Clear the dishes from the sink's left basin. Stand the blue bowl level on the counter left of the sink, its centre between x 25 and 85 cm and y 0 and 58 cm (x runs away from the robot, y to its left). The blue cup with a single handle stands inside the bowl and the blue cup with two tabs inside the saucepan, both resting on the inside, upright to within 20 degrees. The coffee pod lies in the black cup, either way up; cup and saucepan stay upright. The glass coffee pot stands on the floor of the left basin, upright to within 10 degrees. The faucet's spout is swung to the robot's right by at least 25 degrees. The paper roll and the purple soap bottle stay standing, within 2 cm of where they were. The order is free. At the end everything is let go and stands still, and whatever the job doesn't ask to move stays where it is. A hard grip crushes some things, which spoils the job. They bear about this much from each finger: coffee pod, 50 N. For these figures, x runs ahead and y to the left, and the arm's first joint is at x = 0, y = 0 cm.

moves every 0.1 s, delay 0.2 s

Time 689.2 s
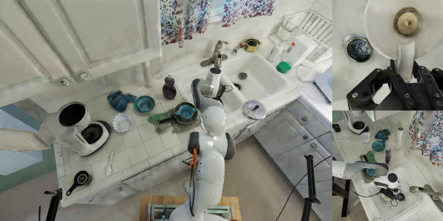C559 R569769433498600501444499417030e548681317

R497505506501503498490
R497504505501503498490
R497503505501503498490
R497503505501503498490
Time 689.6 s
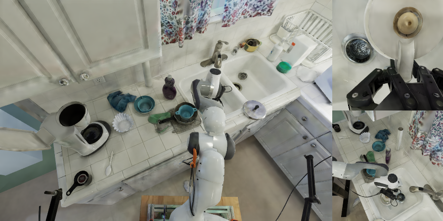C559 R569771434498600501444500417030e548682317

R497503504
R497503503501501498521
R499503502501500499521
R500503501501500499521
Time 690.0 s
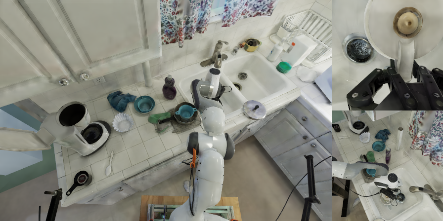C559 R569771435498600501442500418030e547683317

R502503499500500499514
R502504497499500500506
R502504497
R501504497
